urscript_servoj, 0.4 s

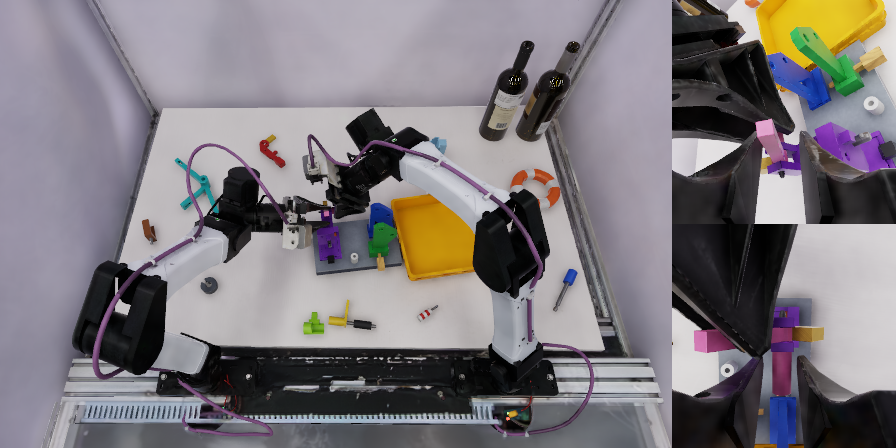R joints 36 115 101 -50 -38 -52, 325 37 158, -9 70 -71, 99 13 0, 26. L joints -20 81 41 9 60 70, 294 58 178, 10 -96 -25, -75 9 -66, 23. Camera -170 12 970, 49 3 -87, 1 -100 -3
servoj([0.6250, 2.0095, 1.7643, -0.8663, -0.6546, -0.9033]) # right
rq_move(177) # right
servoj([-0.3531, 1.4194, 0.7216, 0.1653, 1.0470, 1.2192]) # left
rq_move(184) # left

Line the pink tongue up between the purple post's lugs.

servoj([0.5979, 1.9954, 1.8175, -0.9454, -0.6580, -0.9245]) # right
rq_move(150) # right
servoj([-0.3041, 1.3665, 0.7307, 0.0379, 1.0836, 1.2877]) # left
rq_move(181) # left
